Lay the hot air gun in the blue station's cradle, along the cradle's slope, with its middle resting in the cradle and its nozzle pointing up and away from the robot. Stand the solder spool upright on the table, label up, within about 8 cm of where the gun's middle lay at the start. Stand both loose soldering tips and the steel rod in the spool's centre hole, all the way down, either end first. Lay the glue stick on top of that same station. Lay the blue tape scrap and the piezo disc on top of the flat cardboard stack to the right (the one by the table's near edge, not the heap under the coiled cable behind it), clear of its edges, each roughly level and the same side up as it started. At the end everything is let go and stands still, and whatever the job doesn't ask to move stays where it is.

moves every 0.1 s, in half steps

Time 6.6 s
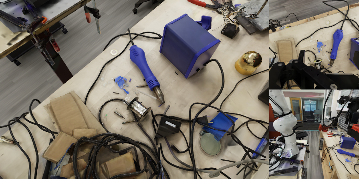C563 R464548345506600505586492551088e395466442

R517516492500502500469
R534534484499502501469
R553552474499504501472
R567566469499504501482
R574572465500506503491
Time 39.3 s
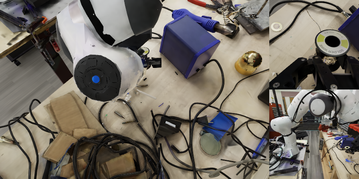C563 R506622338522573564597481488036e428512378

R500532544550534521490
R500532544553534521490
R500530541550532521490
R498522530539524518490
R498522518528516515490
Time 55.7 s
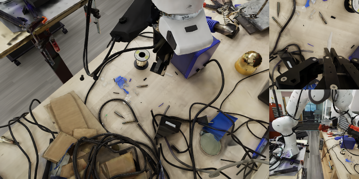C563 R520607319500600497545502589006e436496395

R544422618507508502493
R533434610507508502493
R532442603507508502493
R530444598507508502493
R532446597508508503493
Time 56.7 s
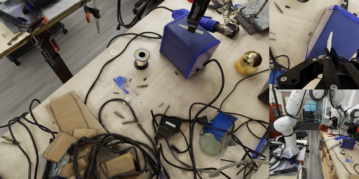C563 R540597346501600497547502588006e441492406

R516502532507504502493
R512512524506504503493
R511512520506504503493
R511506517504504502493
R511502514
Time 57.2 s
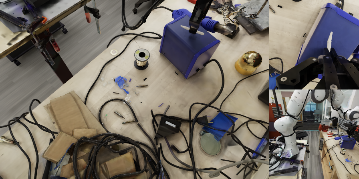C563 R543602349499600499547501588006e444495405

R510496513
R507494510
R505496509
R503496509
R501492507
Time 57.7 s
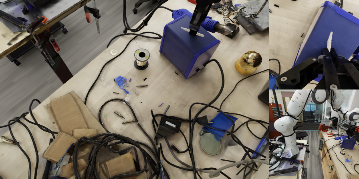C563 R544604350499600500547500588006e445496405

R500488506
R500488506
R500488506
R500488506
R500488506
R500488506
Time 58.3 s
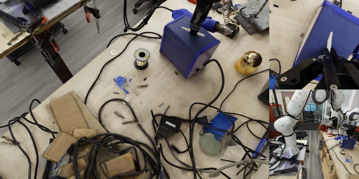C563 R545604350500600500549500587006e445496405

R497490506
R496492504
R493494504
R491494503
R491496503
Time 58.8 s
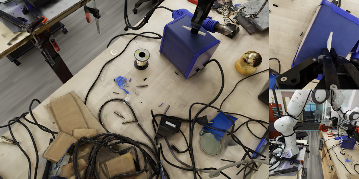C563 R545603351500600500549500587006e445496405

R494498503
R494500503
R496500501
hold
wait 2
R499502501500500500514
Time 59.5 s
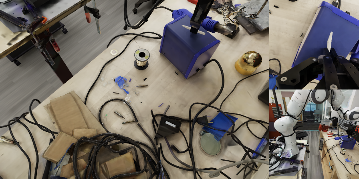C563 R544602351499600500549500587006e445496405

R499502501500500500513
R499502501500500500513
R499502501500500500505
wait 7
R499480499
R499458499
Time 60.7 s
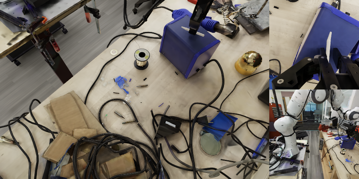C563 R544602351499600500549500587019e444495405

R475452482
R450452468
R437464463
R425484459
R420502463506498500500
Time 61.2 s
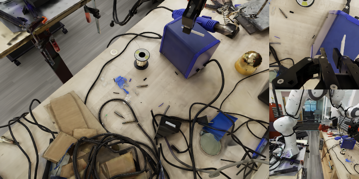C563 R537595344499600498550502587019e440491406

R420512466
R423522468504514496500
R426528469503530494500
R427538473502542496500
R427544476502550496500
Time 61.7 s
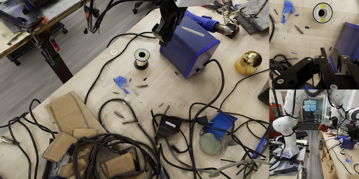C563 R519600336497600500562502579019e434487405

R452532488502536496500
R452534488500536494527
R449536485500536494527
R452534485499534496525
R442540480499536496516
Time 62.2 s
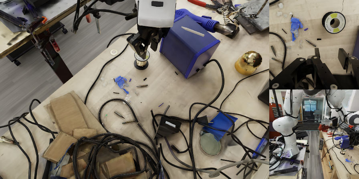C563 R509607333497600500576502565040e431486405

R440542477500536494507
R437546477500536494500
R437552474500536494500
R443556477499536496500
R452554479500532497500
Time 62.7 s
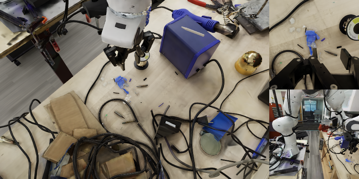C563 R495617329498600500589502545047e429486403

R471544484500524497500
R486542486500518494500
R496542484500514494500
R499542484500512494500
R500540483500510497500
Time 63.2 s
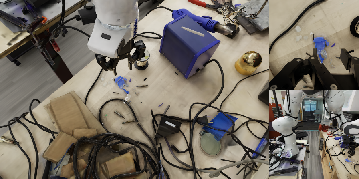C563 R489623328498600501593502536047e429487401

R502538484500508497500
R503534483499508496500
R505530485499506496500
R505530485499506496500
R503528483500506497500
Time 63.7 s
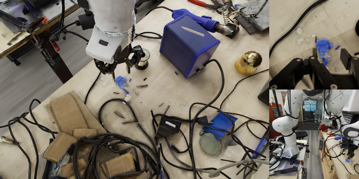C563 R488627328498600500594502534047e430489400

R505524485500506497500
R507520485500506497500
R510514485
R512512483
R512512483
